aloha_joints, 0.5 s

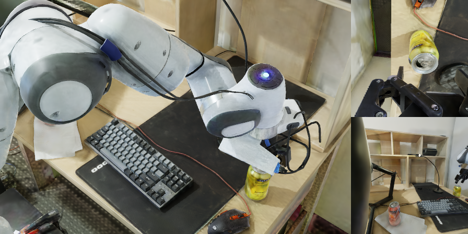R joints -31 24 7 -114 11 151 -41, 615 -256 153, 25 3 -97, -10 99 0, 89. Camera -80 -572 995, 54 48 -69, 66 -75 0
[-0.543, 0.422, 0.130, -1.988, 0.197, 2.630, -0.719, 1.00]

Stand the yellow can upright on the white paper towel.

[-0.540, 0.510, 0.133, -1.961, 0.198, 2.699, -0.726, 1.00]
